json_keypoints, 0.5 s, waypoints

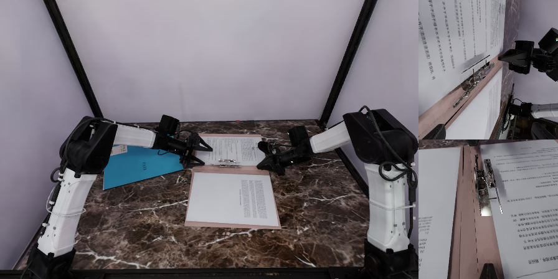R 410 -188 14, 15 83 -54, 98 -20 -2, 0. L 422 31 65, -5 -91 -40, 0 -40 91, 80. Camera -185 2 657, 77 1 -64, 0 -100 -2
{"right": {"points": [391.6, -287.2, 79.2, 400.4, -186.1, 14.3, 420.0, -190.0, 13.9]}, "left": {"points": [428.4, 140.9, 113.6, 422.2, 11.2, 110.7, 422.7, 51.5, 19.5]}}

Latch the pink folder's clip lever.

{"right": {"points": [381.7, -291.2, 59.4, 388.4, -193.9, -11.2, 407.9, -198.2, -12.5]}, "left": {"points": [430.6, 131.1, 101.3, 424.8, 1.4, 98.6, 424.1, 41.3, 7.6]}}
